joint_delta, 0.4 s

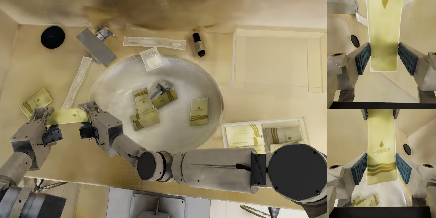R joints -26 111 139 60 -8 -25 -118, 395 175 93, 39 74 -56, 80 3 60, 46. L joints 50 115 123 97 -146 120 64, 374 256 116, 57 25 -78, -80 -7 -60, 44. Camera 280 -126 743, 22 11 -97, 10 -99 -9

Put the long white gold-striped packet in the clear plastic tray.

R500500500500500500499485 L501500498504499501503532
